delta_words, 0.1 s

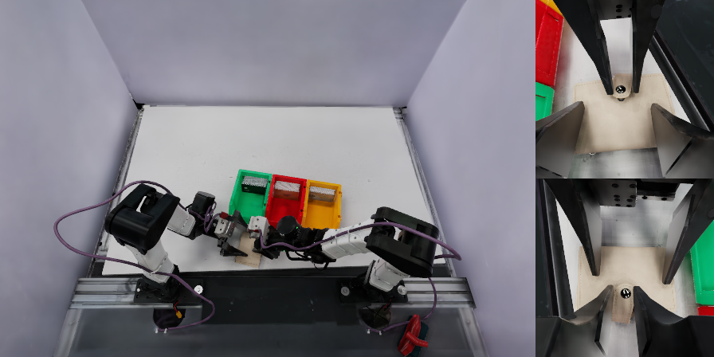R -33 913 300, -85 51 17, 19 0 98, 19. L -58 922 313, 95 17 -27, -28 4 -96, 69. Camera 957, 0 86 52, 100 -1 0

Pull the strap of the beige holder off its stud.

R left 12 up 30 away 3 tipaway 1 tipleft 5 close 11 L left 12 down 27 ccw 3 tipleft 7 open 1
